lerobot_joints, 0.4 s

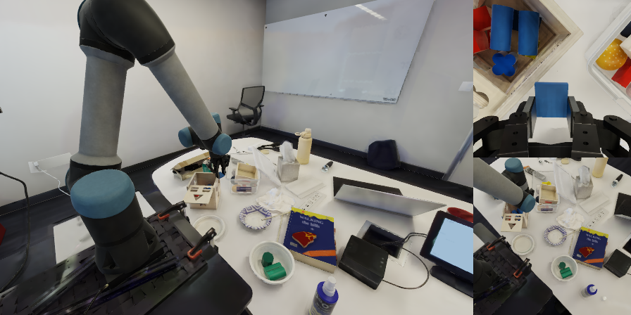R joints -178 -68 129 -155 -92 -82, 467 146 183, 9 -2 -100, 99 -9 9, 27. Camera -24 -466 663, 63 63 -45, 70 -71 -2
{"j1.pos": -177.7, "j2.pos": -68.0, "j3.pos": 128.6, "j4.pos": -155.4, "j5.pos": -91.6, "j6.pos": -82.3, "grip.pos": 32}

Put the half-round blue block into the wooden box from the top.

{"j1.pos": -168.0, "j2.pos": -75.0, "j3.pos": 129.3, "j4.pos": -150.8, "j5.pos": -92.4, "j6.pos": -69.9, "grip.pos": 0}
